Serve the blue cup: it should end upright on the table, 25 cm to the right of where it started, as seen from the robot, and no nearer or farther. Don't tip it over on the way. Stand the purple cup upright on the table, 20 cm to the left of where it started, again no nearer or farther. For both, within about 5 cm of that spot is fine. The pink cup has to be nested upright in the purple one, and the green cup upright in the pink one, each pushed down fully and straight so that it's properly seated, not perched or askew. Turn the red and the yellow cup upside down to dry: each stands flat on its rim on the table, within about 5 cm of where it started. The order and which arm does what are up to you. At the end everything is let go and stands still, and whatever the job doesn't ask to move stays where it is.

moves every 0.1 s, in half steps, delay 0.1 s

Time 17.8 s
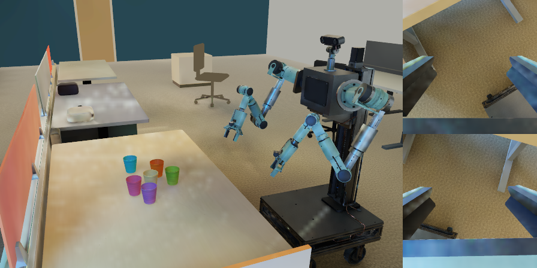C521 R542710779463588471439500579077e602699835 L586708658451587509518500598076e670697634 E500512

R500462500e508458507 L500464500e510458502
R500464500e503462503 L500464500e502462501
R500464500e502464501 L500464500e500464500
R500464500e502466501 L500464500e500464500
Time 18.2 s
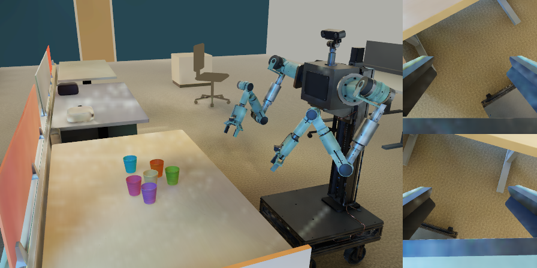C521 R542703779462588471439500579077e603691836 L586700658451587510518500598076e671689634 E500512

R500464500e501466503 L500464500e498464499
R500464500e501466503 L500464500e500464500
R500464500e502466501 L500464500e500464500
R500464500e502466501 L500464500e498464499
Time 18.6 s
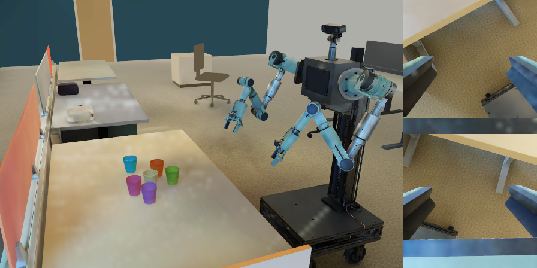C521 R542696779462588471439500579077e603685836 L586693658451587510518500598076e671683634 E500512

R500478500e501478503 L500478500e498478499
R500492500e501492503 L500492500e500492500
Re502498501 Le500498500
Re502498501 Le500498500
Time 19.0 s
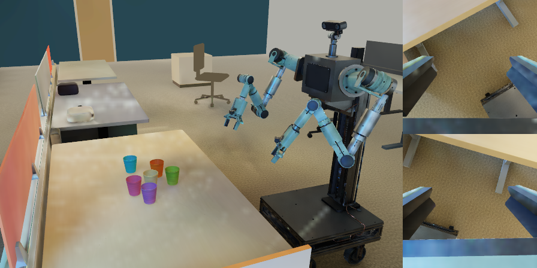C521 R542692779462588471439500579077e603681836 L586690658451587510518500598076e670679634 E500512

Re502498501 Le500498500
Re502498501 Le500498500
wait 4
B505499501
B510498500
B514497500
B518496500
B519495500
B519495500
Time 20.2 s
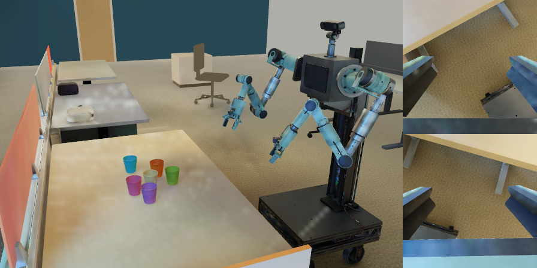C521 R539692779462588471439500579077e600681835 L583690657451587510518500598076e668679634 E500512

B519495500
B519495500
B519495500
B519495500
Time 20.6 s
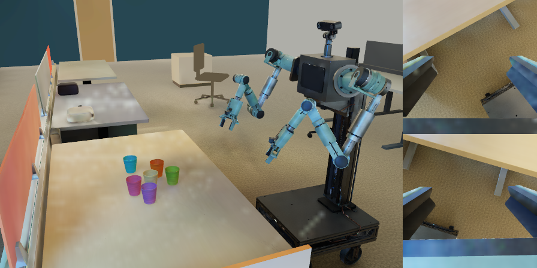C521 R534692778462588471439500579077e595681834 L578690657451587510518500598076e663679633 E500512

B519495500
B519495500
B519495500
B519495500
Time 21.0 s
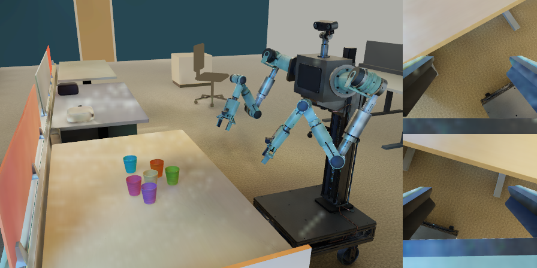C521 R529692777462588471439500579077e590681833 L574690656451587510518500598076e658679632 E500512

B519495500
B519494500
B519494500
B519494500
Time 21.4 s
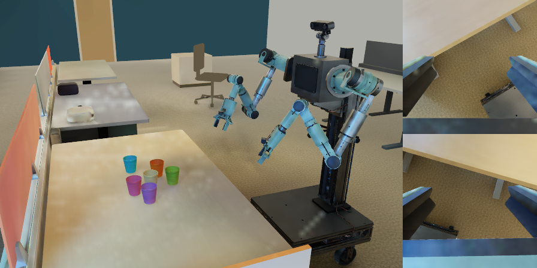C521 R524692776462588471439500579077e585681833 L569690655451587510518500598076e653679631 E500512

B519495500
B520495500
B520495500
B520495500
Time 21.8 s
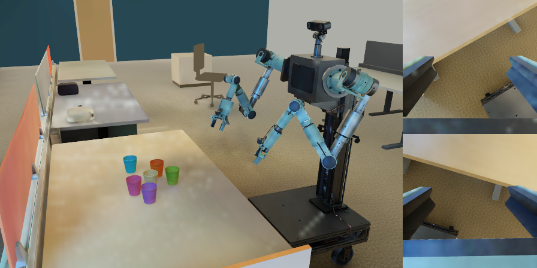C521 R519692776462588471439500579077e580681832 L564690655451587510518500598076e648679631 E500512

B519495500
B519495500
B519495500
B519495500
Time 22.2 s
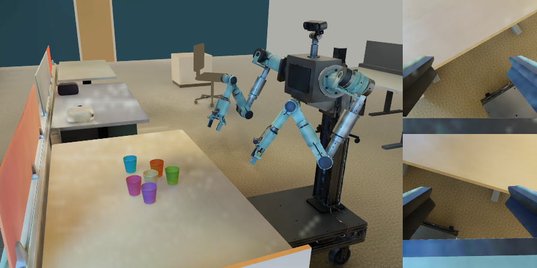C521 R514692775462588471439500579077e575681831 L559690654451587510518500598076e643679630 E500512

B519495500
B519494500
B519494500
B519494500
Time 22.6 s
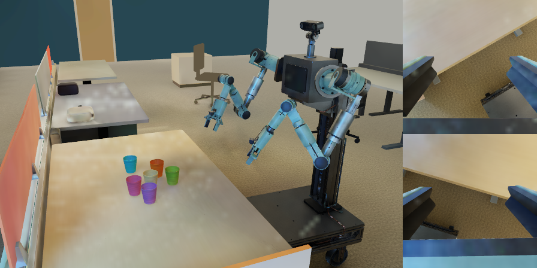C521 R509692774462588471439500579077e571681831 L554690653451587510518500598076e638679629 E500512

B519495500
B519495500
B519495500
B519495500
